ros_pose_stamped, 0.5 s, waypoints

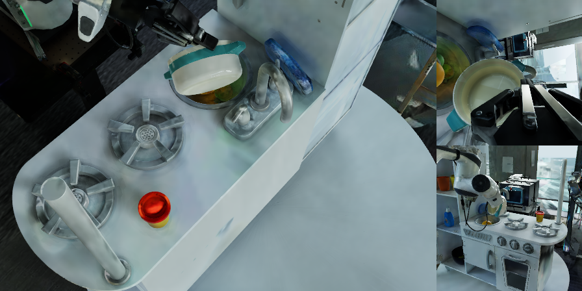R 700 -48 158, 86 36 -35, 41 -10 90, 5. Camera 1051 -420 792, -30 34 -89, 75 67 0
pose: {position: {x: 0.7002, y: -0.0480, z: 0.1584}, orientation: {x: 0.540, y: 0.620, z: 0.510, w: 0.252}}
gripper: {position: 0.0049}

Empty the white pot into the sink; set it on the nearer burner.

pose: {position: {x: 0.7172, y: -0.1222, z: 0.1545}, orientation: {x: 0.769, y: 0.408, z: 0.482, w: 0.098}}
gripper: {position: 0.0005}
